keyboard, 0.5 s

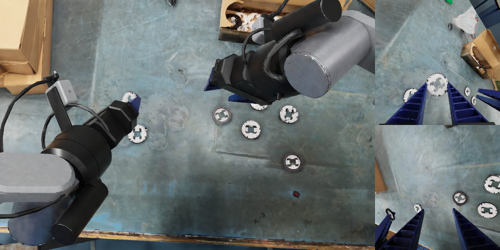R 66 761 295, -44 87 21, 86 48 -18, 53. L -101 759 270, 29 62 73, 72 -64 26, 37. Camera 862, 1 96 29, 100 -1 0

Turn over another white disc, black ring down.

R> d8 f47 s9 i20 q17 l19 L> a41 f49 w2 k12 j25 x37
